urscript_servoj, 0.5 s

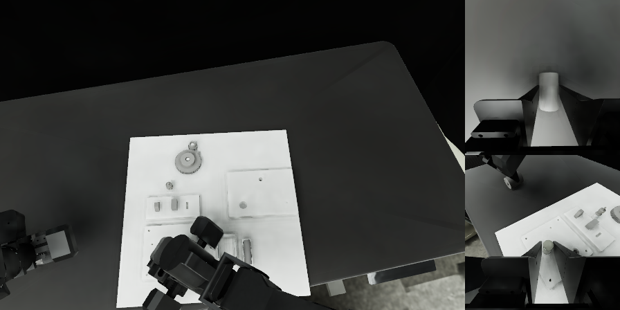R joints 49 107 56 6 1 0, 308 102 48, 47 52 -71, 75 -67 0, 18. L joints 18 106 61 -21 5 11, 391 360 27, 41 4 -91, 11 -99 0, 29. Camera 154 7 758, 44 -10 -89, -21 -98 0
servoj([0.8568, 1.8754, 0.9776, 0.1112, 0.0163, 0.0070]) # right
rq_move(202) # right
servoj([0.3073, 1.8440, 1.0716, -0.3732, 0.0829, 0.1871]) # left
rq_move(169) # left

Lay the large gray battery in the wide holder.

servoj([0.8562, 1.8300, 1.0016, 0.0419, 0.0188, 0.0095]) # right
rq_move(167) # right
rq_move(189) # left
